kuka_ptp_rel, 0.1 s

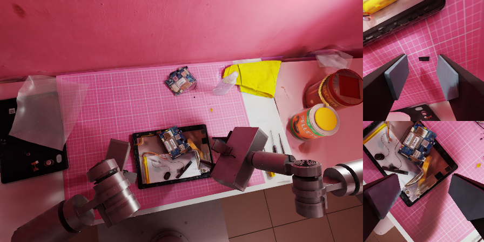R joints 147 -72 -2 108 40 -70 -136, 362 -138 80, 27 33 -91, 76 -65 0, 69. L joints -114 -101 154 -87 -17 106 43, 347 137 35, 0 0 -100, -93 38 0, 40. Camera 317 78 743, 21 -21 -95, -18 -97 17

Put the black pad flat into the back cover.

R: GRIP(68.9)
L: PTP_REL {A1 0.00, A2 -0.10, A3 0.02, A4 0.20, A5 0.05, A6 -0.14, A7 0.00}
L: GRIP(39.9)
